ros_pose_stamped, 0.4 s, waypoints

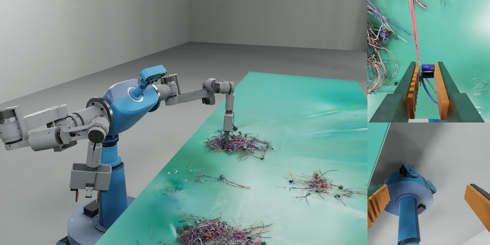R 393 -489 145, -30 0 -95, -67 -72 20, 68. L 553 372 120, 0 -8 -100, 41 -91 7, 13. Base. Camera 1279 -1188 840, -51 79 -34, 84 54 0
right_pose: {position: {x: 0.3927, y: -0.4892, z: 0.1445}, orientation: {x: 0.916, y: -0.372, z: -0.140, w: 0.055}}
right_gripper: {position: 0.0680}
left_pose: {position: {x: 0.5530, y: 0.3718, z: 0.1205}, orientation: {x: 0.977, y: 0.210, z: -0.010, w: 0.037}}
left_gripper: {position: 0.0130}
base: {forward: 0.0000, left: 0.0000, turn_left: 0.000}

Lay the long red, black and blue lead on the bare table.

right_pose: {position: {x: 0.3925, y: -0.4894, z: 0.1445}, orientation: {x: 0.916, y: -0.372, z: -0.140, w: 0.055}}
left_pose: {position: {x: 0.5760, y: 0.2277, z: 0.0864}, orientation: {x: 0.997, y: 0.033, z: -0.019, w: 0.063}}
left_gripper: {position: 0.0063}
